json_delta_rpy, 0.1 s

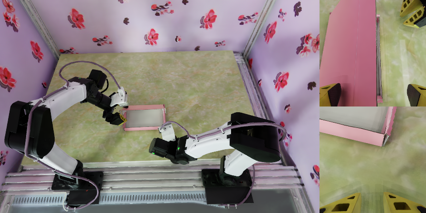R 165 -65 22, 63 17 -76, 29 -96 3, 21. L 257 113 124, -6 -68 -73, -100 0 8, 72. Camera -181 -34 848, 54 0 -84, -2 -100 -1

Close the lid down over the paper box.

{"right": {"rotation": {"roll": -0.3, "pitch": 0.0, "yaw": 0.2}}, "left": {"position": {"x": -4.6, "y": -0.1, "z": -5.1}, "rotation": {"roll": 0.0, "pitch": -0.3, "yaw": 0.0}, "grip": 0.84}}
